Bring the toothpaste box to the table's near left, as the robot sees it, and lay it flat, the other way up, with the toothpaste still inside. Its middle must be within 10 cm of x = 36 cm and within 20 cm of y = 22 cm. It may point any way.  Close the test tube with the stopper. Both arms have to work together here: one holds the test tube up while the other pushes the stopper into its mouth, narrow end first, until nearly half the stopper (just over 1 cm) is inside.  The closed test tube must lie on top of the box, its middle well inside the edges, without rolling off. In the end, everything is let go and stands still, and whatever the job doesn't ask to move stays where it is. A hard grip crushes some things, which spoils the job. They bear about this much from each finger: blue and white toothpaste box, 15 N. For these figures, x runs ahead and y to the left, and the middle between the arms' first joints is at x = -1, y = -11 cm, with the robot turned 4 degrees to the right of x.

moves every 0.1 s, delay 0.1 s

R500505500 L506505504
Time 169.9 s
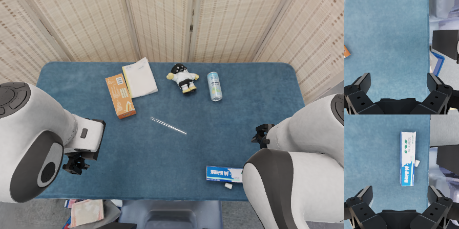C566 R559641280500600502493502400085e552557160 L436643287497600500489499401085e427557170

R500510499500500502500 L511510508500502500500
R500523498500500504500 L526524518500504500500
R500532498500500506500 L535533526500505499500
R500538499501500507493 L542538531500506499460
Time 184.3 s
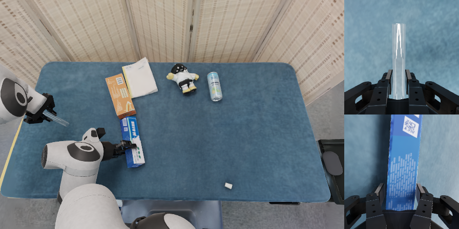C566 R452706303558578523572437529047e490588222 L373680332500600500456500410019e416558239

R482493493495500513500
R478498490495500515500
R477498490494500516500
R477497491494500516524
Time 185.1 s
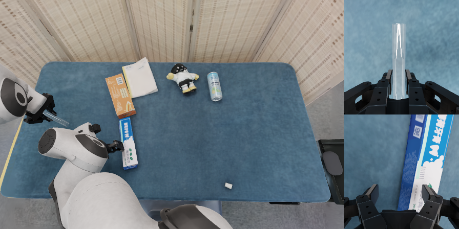C566 R438702298526596510589472536069e499579226 L373680332500600500456500410019e416558239

R497501498
R498500499
hold
hold
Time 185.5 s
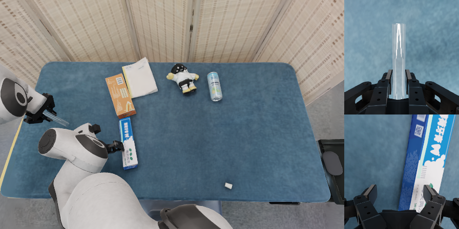C566 R437702297526596510589472536072e499578225 L373680332500600500456500410019e416558239

hold
R499493500
R499487500
R509478498499498501500
R520475495498497501500
R541484489496494503500 L510500500501502499490
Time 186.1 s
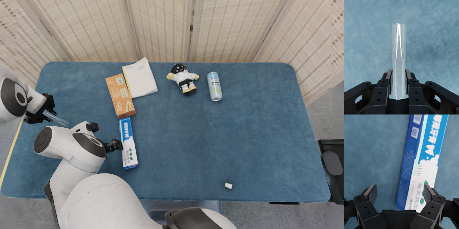C566 R439696297526596510589473537072e502575224 L373680332500600500456500410019e416558239

R552495486495491504500 L521500499501503498490
R560504483495489505472 L545500498503506495490
R560503483495489505472 L560500498504509494490
R559502483495489505476 L571499498505511492490
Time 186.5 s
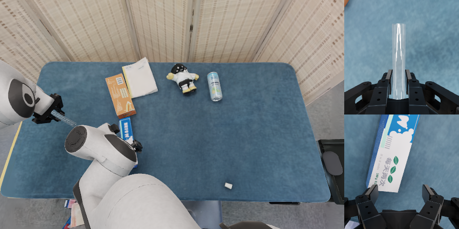C566 R460694292521598506584479550064e517563221 L386680332506600502450504414019e419556236

R560502483494489505484 L571499498504511492490
R560503483495489505493 L570499498505511492490
R559502482495489505500 L570500498505510493490
R559502482496489506500 L572500497506510492490
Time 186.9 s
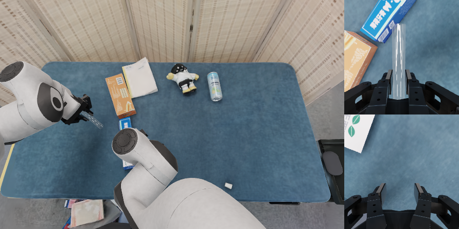C566 R485695285515599500575489565044e533555217 L416679332518598506437516424019e425554231

R559502483496489506500 L571499498506510492490
R559502484496489506500 L570499499507510492490
R559502483495489506500 L571500498507510493490
R558502484496489506500 L571500498507510493490
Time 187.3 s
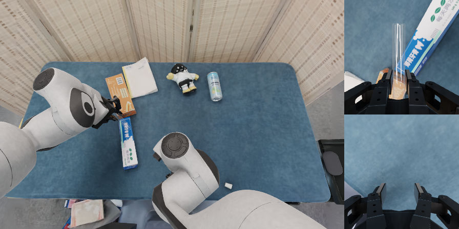C566 R510696279508600495564498577044e547551210 L447678331530595511429530437019e430553228

R559502484497489506500 L570499498507510493490
R559502484497489506500 L570500500507510493490
R560502483497489506500 L571501500508509493490
R560502484497489506500 L572501501508509493490
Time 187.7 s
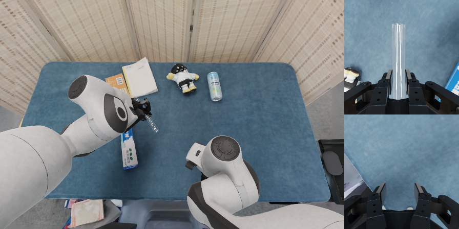C566 R535697272501600490551508586044e560550203 L477678330541590514423543452019e435553230

R559502484497489506500 L571500500509509493490
R548501487498491505500 L564500501508508494490
R537500490498493504500 L556501501507507495490
R517500494499496502500 L535502501504505497490
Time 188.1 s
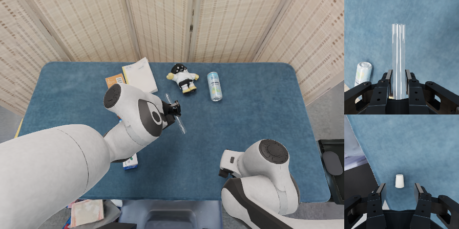C566 R558698267495599486537515592044e568550196 L505677330551584518422554468019e440556235

R506500498 L518501502502502498490
L502502502
hold
hold
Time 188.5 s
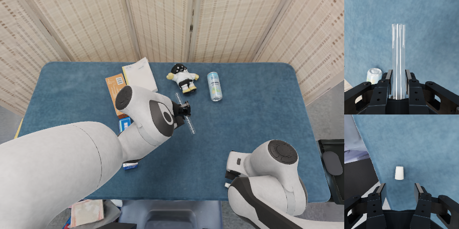C566 R561698266495599485535516592044e569550195 L513677330554582519423557472019e442557238

hold
R500503499
R501507498
R502513496
R502517495500501500500
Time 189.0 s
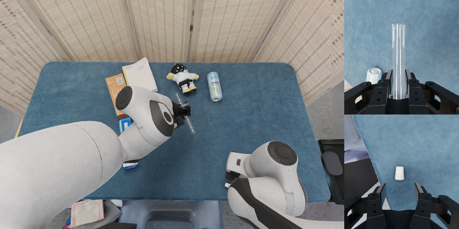C566 R561699265495599485535516592044e568550197 L513677330554582519423557472019e442557238

R501516496
R501514497
R501511498
R500510498
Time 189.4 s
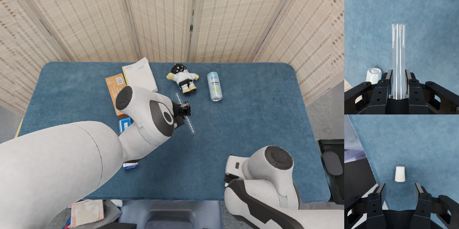C566 R562705264495599485536516592044e565550205 L513677330554582519423557472019e442557238

R499510499
R499510499
R500509499
R500508499
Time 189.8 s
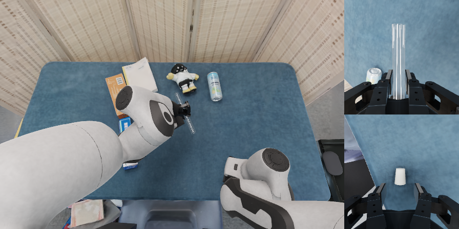C566 R561709263495599485536516592044e562551210 L513677330554582519423557472019e442557238

R501508499
R501508499
R501506499
R500503500
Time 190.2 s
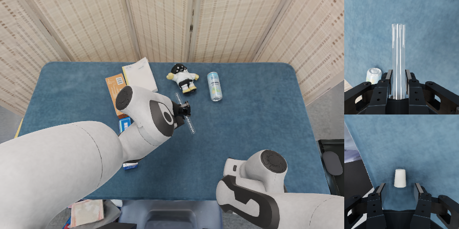C566 R561712263494599485536516592044e558551214 L513677330554582519423557472019e442557238

R500501501500500500460
R501501501500500500460
R501501500500500500460
R501501500500500500468
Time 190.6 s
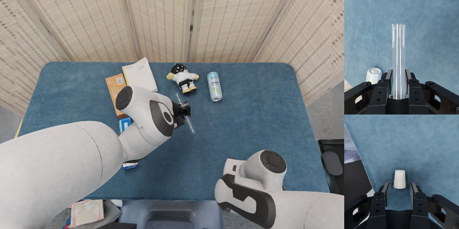C566 R561712263494599485536516592023e557552215 L513677330554582519423557472019e442557238

R500501500500500500477
R500501500500500500482
R500501500500500500482
R500501500500500500482
